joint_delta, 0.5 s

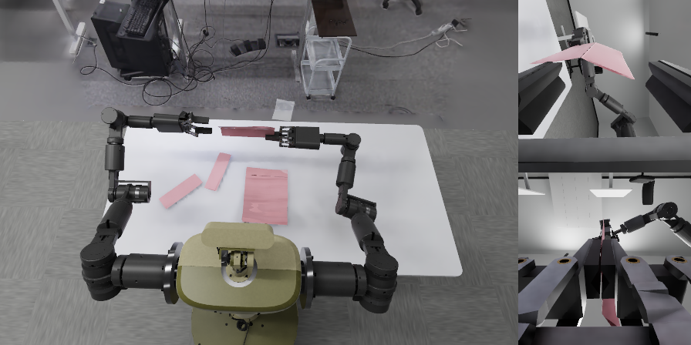R joints -43 87 105 -45 82 102 91, 558 -75 357, 1 100 0, -100 1 -2, 1. L joints -143 -83 92 -62 -98 92 -16, 548 153 424, -1 -100 -1, -15 -1 99, 69. Camera -142 -41 1379, 46 0 -89, 4 -100 2

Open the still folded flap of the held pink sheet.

R500500500500500500500499 L534532548314540433157431
